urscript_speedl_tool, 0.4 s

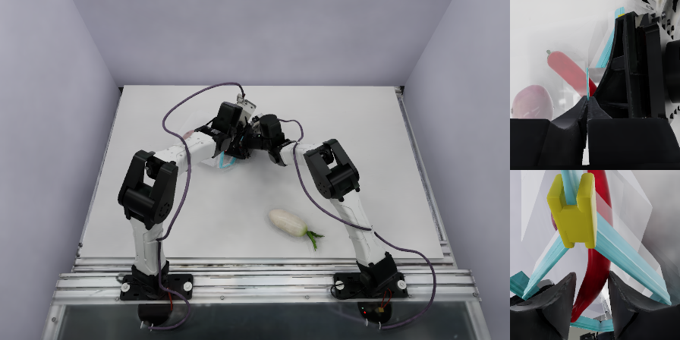R -105 920 628, -91 30 29, 25 95 -19, 36. L -94 872 640, 7 68 73, 86 33 -39, 1. Camera 967, 0 86 50, 100 0 0

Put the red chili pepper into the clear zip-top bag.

speedl(in_tool([0.002, -0.005, -0.005, 0.04, 0.00, 0.02]), a=5) # right
rq_move(146) # right
speedl(in_tool([-0.001, -0.001, 0.001, 0.01, 0.00, 0.00]), a=5) # left
rq_move(255) # left
